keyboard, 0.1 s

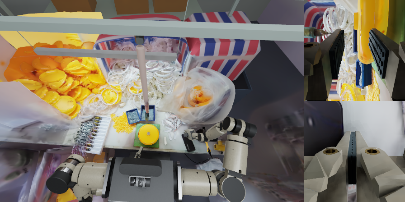R 309 1200 322, -10 93 35, -23 -37 90, 0. L -94 1159 175, 41 -2 91, 1 100 1, 26. Camera 1219, 0 88 48, 100 0 0

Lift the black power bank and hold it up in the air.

R> d2 s11 k1 L> x1
